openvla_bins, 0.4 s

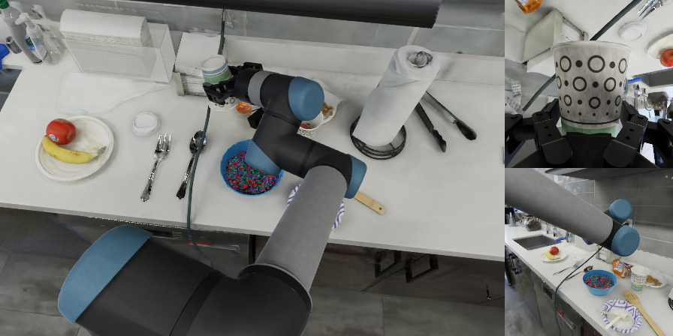R -80 -216 879, -64 -31 71, -70 61 -36, 68. Camera 950, 0 -46 -89

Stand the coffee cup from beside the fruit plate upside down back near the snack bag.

128 128 128 128 128 128 204
